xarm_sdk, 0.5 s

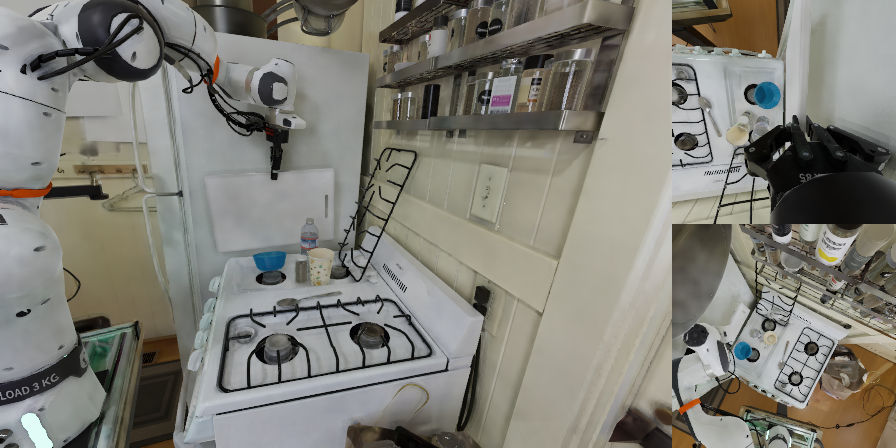R 515 430 308, -6 16 -99, 20 97 15, 15. Camera 251 -533 467, 45 84 -32, 89 -46 5
arm.set_servo_cartesian([515.1, 430.5, 307.5, 171.5, -5.0, 168.8])
arm.set_gripper_position(144)

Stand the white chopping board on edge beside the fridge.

arm.set_servo_cartesian([511.3, 421.6, 302.7, 171.8, -5.2, 168.9])
arm.set_gripper_position(3)
